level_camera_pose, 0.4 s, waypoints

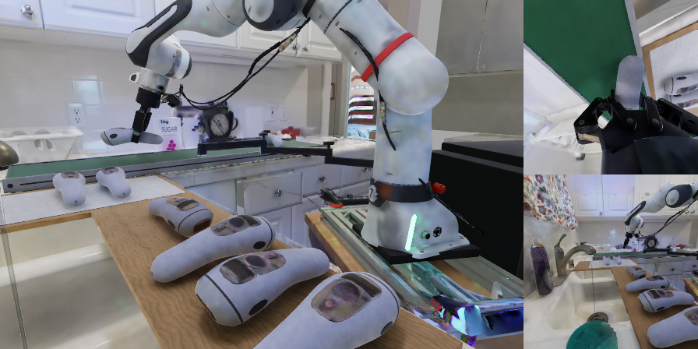R -412 114 1022, -33 94 -7, 18 -1 -98, 53. Camera 237, 0 22 97, 100 0 0
R397528505467594493518499402053

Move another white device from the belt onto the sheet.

R393525487466594501497500400013
